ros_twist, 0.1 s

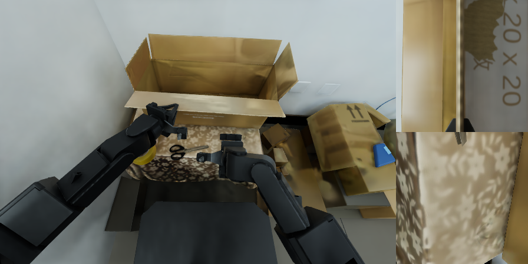R 434 -70 118, 55 0 -84, 84 -2 55, 94. L 548 110 231, 84 -49 -23, -26 1 -97, 4. Base. Camera 214 26 653, 49 1 -87, 1 -100 -1

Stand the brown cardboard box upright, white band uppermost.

right_twist: {linear: {x: 0.000, y: 0.000, z: 0.000}, angular: {x: 0.00, y: 0.00, z: 0.00}}
right_gripper: {position: 0.095}
left_twist: {linear: {x: -0.003, y: -0.002, z: 0.005}, angular: {x: 0.00, y: 0.00, z: 0.00}}
left_gripper: {position: 0.000}
cmd_vel: {linear: {x: 0.000, y: 0.000}, angular: {z: 0.00}}
